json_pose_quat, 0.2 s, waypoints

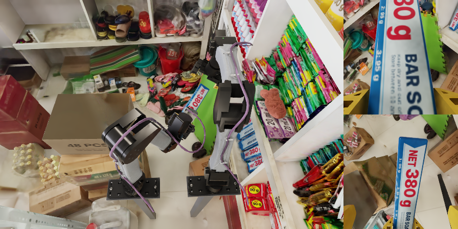R 416 -159 168, 22 17 -96, -45 -86 -25, 92. L 294 -59 32, 77 -28 -57, -52 -80 -30, 57. Camera -195 9 870, 53 -1 -85, -4 -100 -1
{"right": {"position": [0.416, -0.159, 0.168], "rotation": [0.108, -0.960, 0.244, -0.087], "gripper": 0.092}, "left": {"position": [0.294, -0.059, 0.032], "rotation": [0.006, -0.828, 0.316, -0.464], "gripper": 0.057}}

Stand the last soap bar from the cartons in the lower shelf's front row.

{"right": {"position": [0.410, -0.153, 0.177], "rotation": [0.112, -0.961, 0.235, -0.094], "gripper": 0.093}, "left": {"position": [0.307, -0.066, 0.061], "rotation": [-0.004, -0.810, 0.282, -0.515], "gripper": 0.016}}
